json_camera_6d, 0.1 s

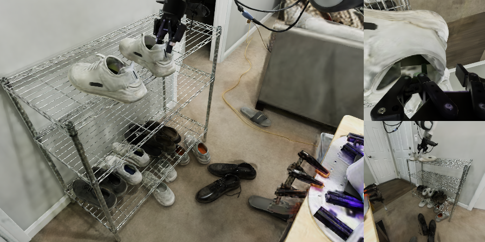R -65 -253 851, -29 93 24, 69 37 -61, 52. Camera 647, 2 -73 -69
{"arm": {"position": [-0.065, -0.253, 0.851], "rotation": [0.659, 0.011, 0.752, 0.695, 0.375, -0.614], "gripper": 0.052}}

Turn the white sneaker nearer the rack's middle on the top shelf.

{"arm": {"position": [-0.068, -0.242, 0.858], "rotation": [0.667, -0.028, 0.744, 0.691, 0.396, -0.605], "gripper": 0.052}}
